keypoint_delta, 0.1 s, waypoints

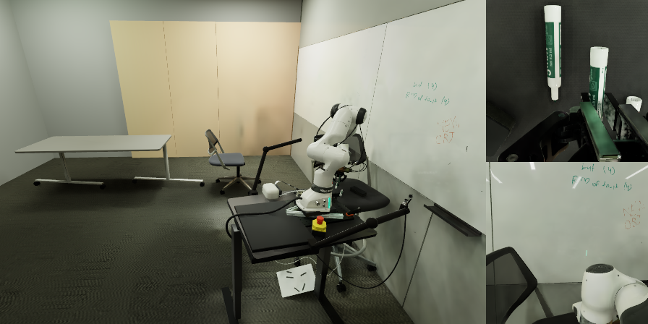R 770 878 1831, -1 100 -1, -89 0 46, 17. Camera 824, 0 35 94, 100 0 0

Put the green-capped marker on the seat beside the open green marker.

R502496512485500510515500495
